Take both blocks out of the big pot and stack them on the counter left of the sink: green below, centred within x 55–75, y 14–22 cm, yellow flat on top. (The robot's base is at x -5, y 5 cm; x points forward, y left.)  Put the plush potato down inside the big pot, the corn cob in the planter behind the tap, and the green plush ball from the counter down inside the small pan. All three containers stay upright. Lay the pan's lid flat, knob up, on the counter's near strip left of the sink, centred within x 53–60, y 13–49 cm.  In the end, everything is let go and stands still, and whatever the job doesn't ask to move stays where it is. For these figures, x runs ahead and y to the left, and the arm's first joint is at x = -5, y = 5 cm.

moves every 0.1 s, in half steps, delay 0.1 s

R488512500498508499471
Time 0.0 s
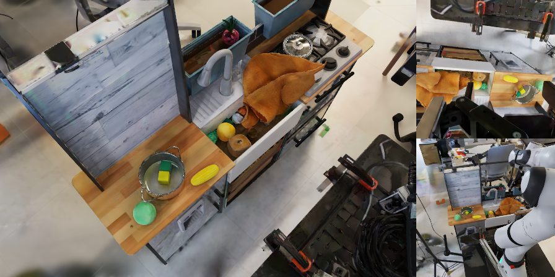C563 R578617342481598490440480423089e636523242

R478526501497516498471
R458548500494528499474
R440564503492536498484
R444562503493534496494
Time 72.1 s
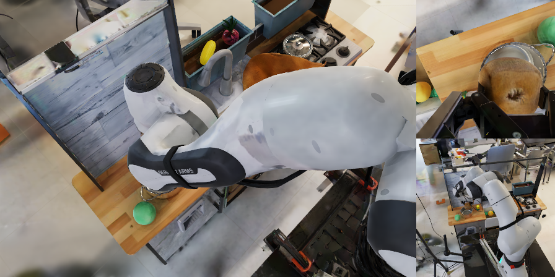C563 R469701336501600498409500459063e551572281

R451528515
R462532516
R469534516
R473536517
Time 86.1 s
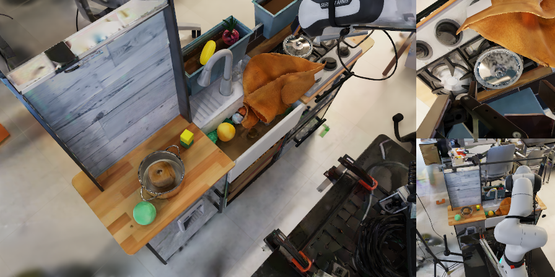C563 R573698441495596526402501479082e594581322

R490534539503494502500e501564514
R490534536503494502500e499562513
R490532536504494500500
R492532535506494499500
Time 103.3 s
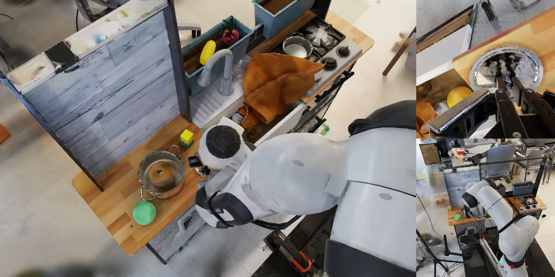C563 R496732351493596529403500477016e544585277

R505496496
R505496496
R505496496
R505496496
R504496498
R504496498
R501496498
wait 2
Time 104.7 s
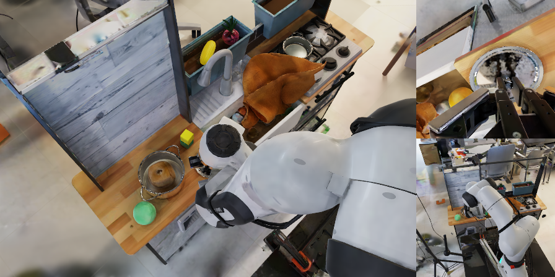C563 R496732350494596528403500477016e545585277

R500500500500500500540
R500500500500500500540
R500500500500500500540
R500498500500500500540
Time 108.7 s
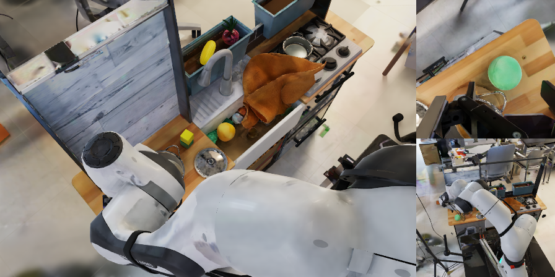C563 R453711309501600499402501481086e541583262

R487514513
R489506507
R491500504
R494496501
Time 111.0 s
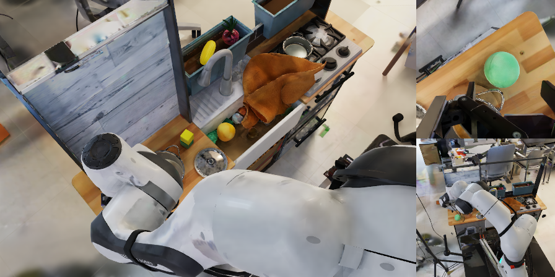C563 R451713310500600500401500484086e540585263

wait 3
R499518502
R497536501
R497556501
R496568502
R491570506
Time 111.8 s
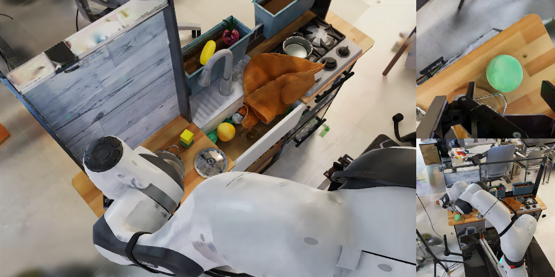C563 R452715310501600500401501484086e540586263

R488564509
R481548512
R477538511
R477534511
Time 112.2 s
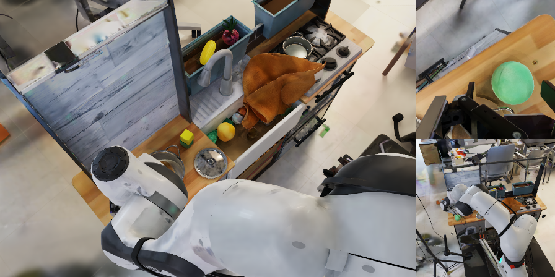C563 R454723309502600500401502483086e540591263

R478532510
R479534508
R480534509
R480534509
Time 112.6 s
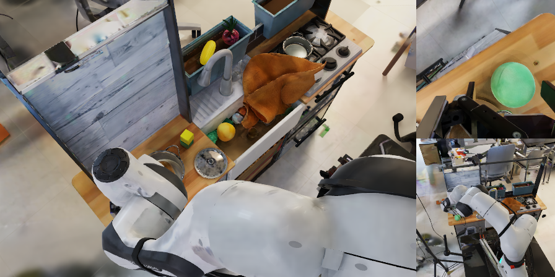C563 R454725309502600500402502483086e539593264

R480534509
R480530509
R480526509
R480522509
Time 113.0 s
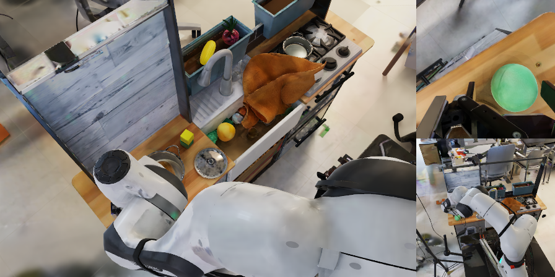C563 R454727309502600500402502483086e539595264

R481518507
R480514506
R479506504
R481498500
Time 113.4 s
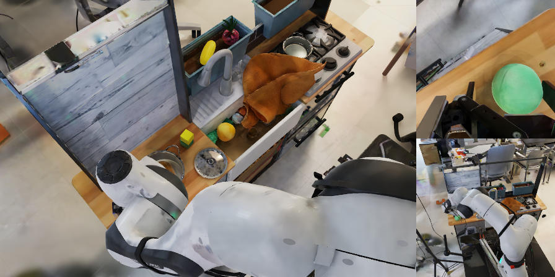C563 R453730311502600500401502483086e539598265

R485494498
R493492496
R499494497
R504498498
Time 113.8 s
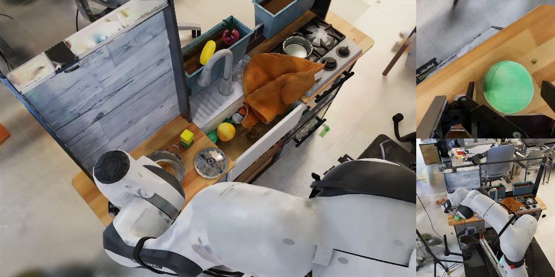C563 R450730311500600501401500483086e539600266

R507498497
R508498498
R508498498
R508500498
R508500498
R508498498
R506498499
R506498499
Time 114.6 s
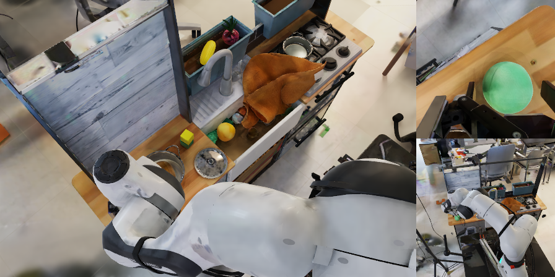C563 R451730310500600500401500484086e539600266

R504498500
R503496499
R503496499
R500496500
R500496500
R500496500
R500496500500498500460
R500496500500498500460
R503496499500498500460
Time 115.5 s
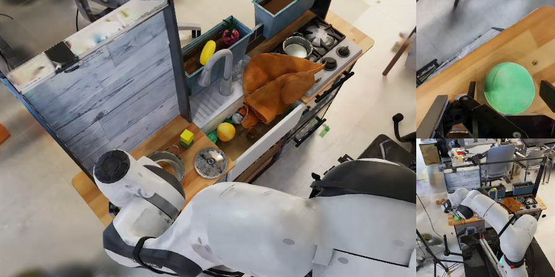C563 R451730310500600500401500484078e539599266

R503498499500498500460
R503498499500498500460
R503500499500498500460
R501502498500498500460
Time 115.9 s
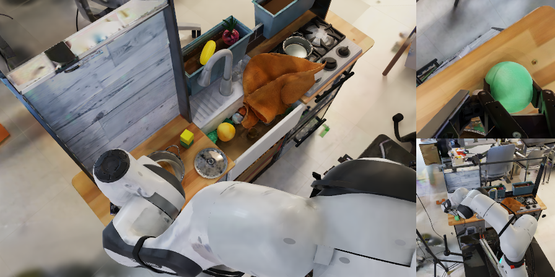C563 R451729311500600500401500484051e539599265

R500502500500500500460
R498502499500500500460
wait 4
R494490487
R489482472
R484466462
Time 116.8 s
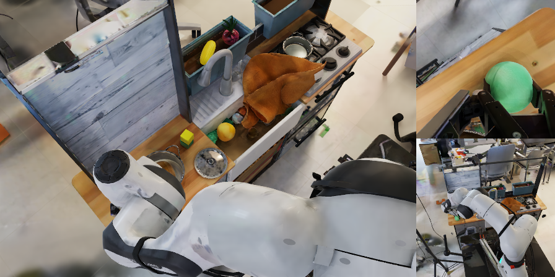C563 R451730310500600500401500483051e539599265

R484452457
R495424474
R507402493
R534390528503506499490
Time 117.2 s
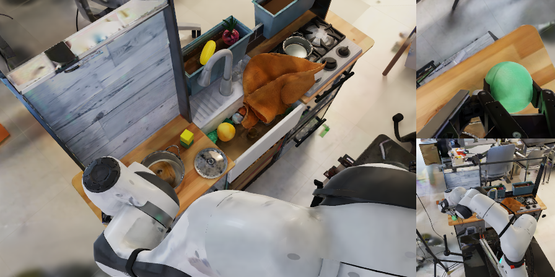C563 R448723304499600500402499481051e539594262

R558386554504506500490
R574408567506504499490
R581432571
R578454569506498501490
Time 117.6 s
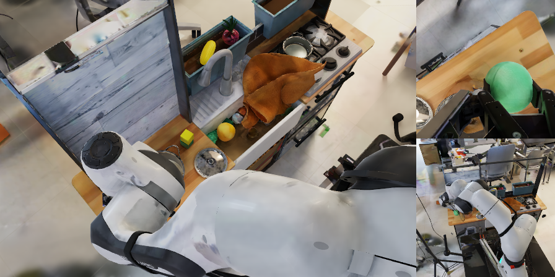C563 R453708312500600502401500483051e541581262

R555474548506496501490
R550484552507496504490
R547486557507496504490
R553486570509496505490
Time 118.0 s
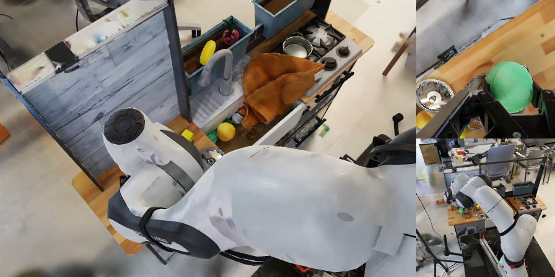C563 R462704319501600503401501483051e544573263

R541486560507498504490
R543486564507498504490
R542486566507496504490
R548488574509496505490
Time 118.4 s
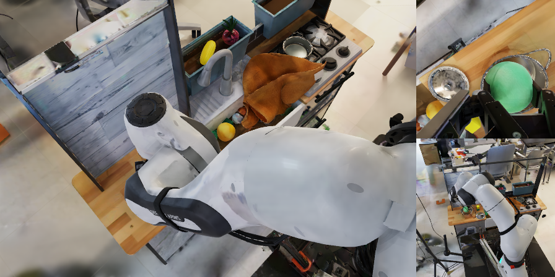C563 R471703329501600504401501483051e546570267

R536490560507496504490
R539490563507496504490
R541490567507496504490
R547490576509496505490
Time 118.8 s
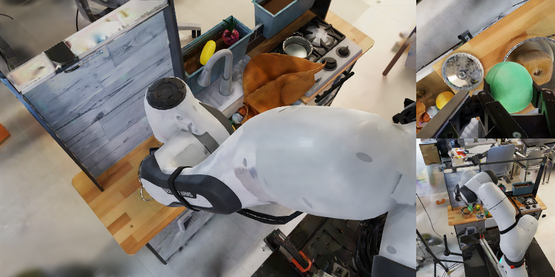C563 R478703337501600506401501483051e548568270

R536492564509496505490
R537492565509496505490
R538492568509496505490
R546492575509496505490
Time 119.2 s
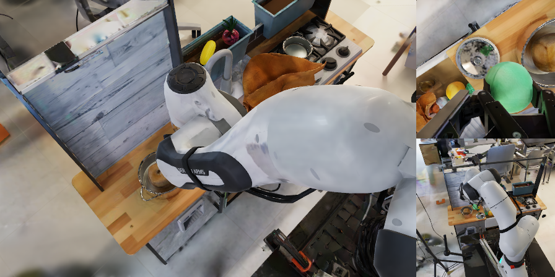C563 R486703347500600508402501483051e550567274

R534492563507496504490
R536490567507496504490
R537490570509496505490
R542490577510496506490
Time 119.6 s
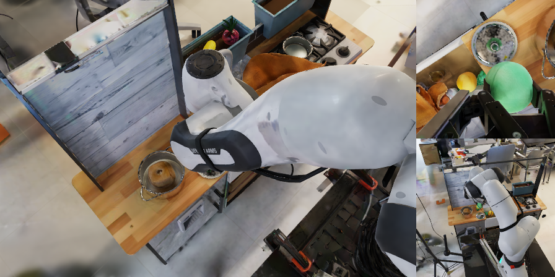C563 R494703356500600509402501482051e553566279

R531492564509496505490
R535492566509496505490
R535492569509496505490
R542492577509496505490
